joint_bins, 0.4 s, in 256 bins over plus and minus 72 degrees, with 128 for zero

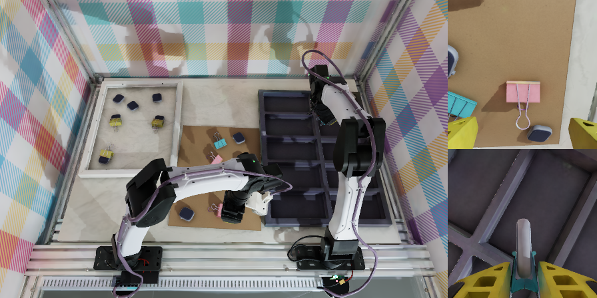R joints 2 123 103 -55 27 62, 473 -362 102, 23 -44 -86, -89 -46 -1, 19. L joints -68 115 92 -75 -7 31, 147 -7 85, 4 19 -98, -98 18 0, 70. Camera -167 10 960, 51 0 -86, 0 -100 -1

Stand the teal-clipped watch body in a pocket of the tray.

127 135 135 128 132 130 18 128 128 127 128 127 128 191
